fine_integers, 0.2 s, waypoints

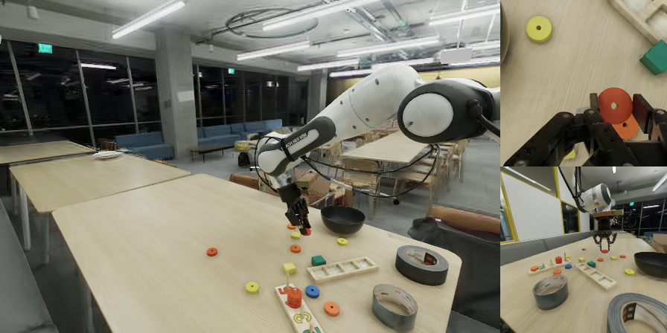R 600 -110 80, -42 -14 -90, -27 96 -2, 36. Camera 195 557 500, 69 -68 -25, -71 -71 -2
59950,-10980,7957,3639,-26616,1162,3564

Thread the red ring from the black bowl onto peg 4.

57819,-7220,8888,2307,-26707,621,71
